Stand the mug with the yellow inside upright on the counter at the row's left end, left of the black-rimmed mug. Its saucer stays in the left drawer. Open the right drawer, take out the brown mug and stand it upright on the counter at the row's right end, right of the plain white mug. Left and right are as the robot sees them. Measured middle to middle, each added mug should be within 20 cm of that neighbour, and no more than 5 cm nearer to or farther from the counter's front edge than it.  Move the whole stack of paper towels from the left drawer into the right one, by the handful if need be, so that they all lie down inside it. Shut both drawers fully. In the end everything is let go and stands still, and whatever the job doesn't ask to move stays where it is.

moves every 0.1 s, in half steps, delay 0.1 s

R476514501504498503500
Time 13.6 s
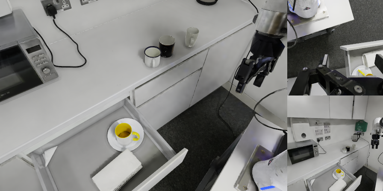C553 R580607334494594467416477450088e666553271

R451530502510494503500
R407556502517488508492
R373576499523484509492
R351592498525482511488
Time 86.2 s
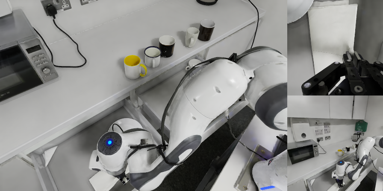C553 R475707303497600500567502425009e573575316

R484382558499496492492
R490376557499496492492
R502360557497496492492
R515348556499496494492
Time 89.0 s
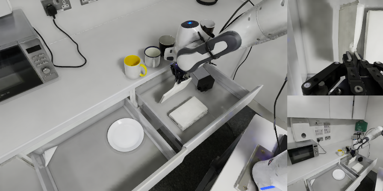C553 R550691413501600500561499420009e612557338

R562484417
R564480416
R568482416
R568486414
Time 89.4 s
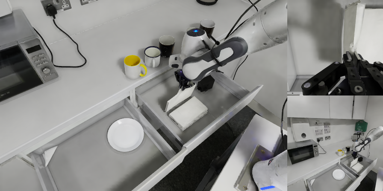C553 R555693405501600500561499421009e613554335

R570494413
R570502413
R570512413
R570518415
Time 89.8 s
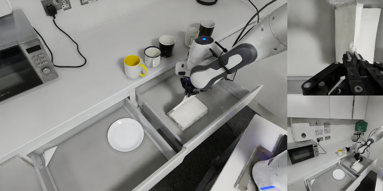C553 R562696396501600500561499421009e616552331

R565530422
R560538429
R552548442
R545556454
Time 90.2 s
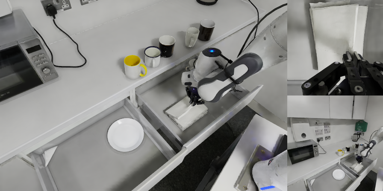C553 R569704387500600500561500421009e616552331

R537562465
R530564472
R521542479
R513520482
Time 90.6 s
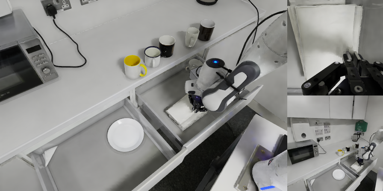C553 R572714384499600500562500421009e614554335

R510500487500502498530
R507490491500502498530
R507486491500502498529
R507486493500502498519
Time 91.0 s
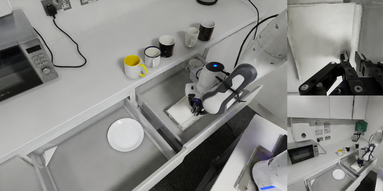C553 R573715383499600499561500421029e613556337

R507486493500502498510
R509486493
R509488491
R509492491
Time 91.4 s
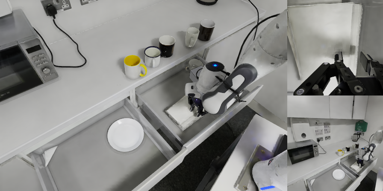C553 R572714383499600500561500420039e613555337

R509494491
R507498493
R503500496
hold
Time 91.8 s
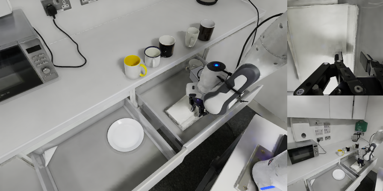C553 R574713382500600500561500420039e614554335

hold
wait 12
R496482501504514501500
R494462499506526501500
R491422495510552501500
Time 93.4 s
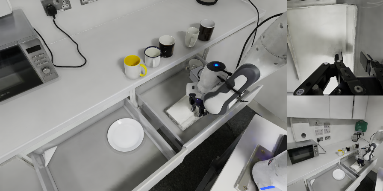C553 R573713382500600500556500417039e614553333

R491384491514570504500
R491358475518586504500
R494344457520594505500
R494364408520594505514
